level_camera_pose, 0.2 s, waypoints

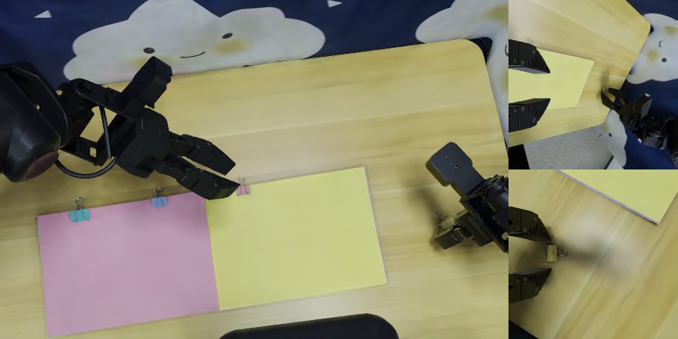R 353 998 121, 0 100 0, 77 0 63, 43. L -42 839 177, 76 61 -21, 17 -50 -85, 39. Camera 1018, 0 98 22, 100 0 0
R588749280500600500577500563043 L490710294576561479517450415039

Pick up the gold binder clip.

R588751280500600500578500563040 L493711295579560486525448418040
